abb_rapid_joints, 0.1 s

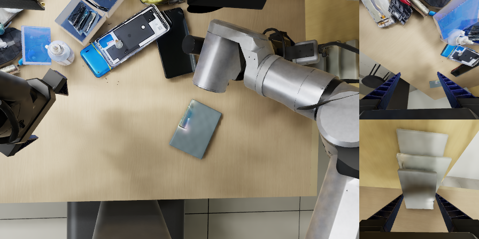R joints -84 -41 107 -78 -62 100 59, 384 -401 96, 2 -88 -48, -99 -9 11, 87. L joints -49 65 -42 -126 83 87 -33, 269 151 141, -5 -16 -99, 83 -55 5, 102. Camera 286 6 859, -3 -16 -99, 2 -99 16
T_ROB_R: MoveAbsJ [-84.0,-41.2,106.6,-78.2,-61.7,100.0,58.7], vmax, fine, tool0;
T_ROB_R: g_MoveTo 86.6;
T_ROB_L: MoveAbsJ [-49.5,65.5,-42.5,-125.8,83.1,87.3,-33.2], vmax, fine, tool0;
T_ROB_L: g_MoveTo 102.5;

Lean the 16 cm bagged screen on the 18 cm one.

T_ROB_R: MoveAbsJ [-83.6,-41.3,106.8,-77.6,-61.3,99.1,58.4], vmax, fine, tool0;
T_ROB_R: g_MoveTo 59.6;
T_ROB_L: g_MoveTo 103.4;
